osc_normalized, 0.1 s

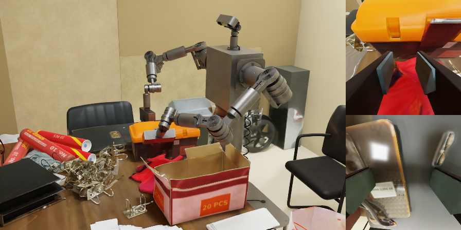R 376 -331 55, 0 4 -100, 10 -99 -4, 81. L 435 19 154, -10 -78 -62, -99 12 0, 33. Camera 942 1680 934, -32 -88 -34, -94 34 0

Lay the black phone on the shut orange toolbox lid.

[-0.003, -0.003, 0.002, 0.000, -0.002, 0.016, -1.00, 0.000, 0.000, 0.000, 0.000, 0.000, 0.000, 0.20]
